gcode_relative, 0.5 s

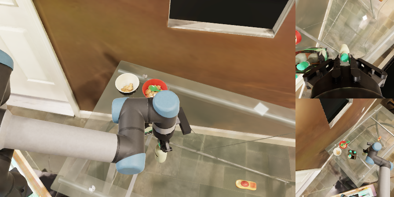R 534 -305 159, -1 0 -100, -45 -89 0, 23. Camera 229 -559 1083, 37 40 -84, 73 -68 0

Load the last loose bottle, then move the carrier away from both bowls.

G91 G1 X-0.4 Y5.4 Z40.7 A0.1 B0.1 C0.0 S0.3
